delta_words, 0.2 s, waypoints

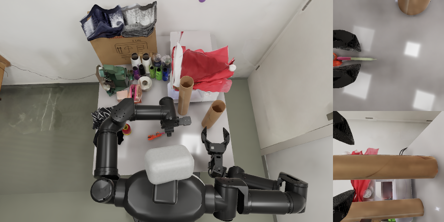R 271 1113 307, 7 20 98, -100 0 7, 92. L 12 1318 325, 0 100 1, 16 1 -99, 26. Camera 1337, 0 94 33, 100 0 0

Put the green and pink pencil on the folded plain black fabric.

R right 0 open 1 L right 2 down 4 near 1 close 1
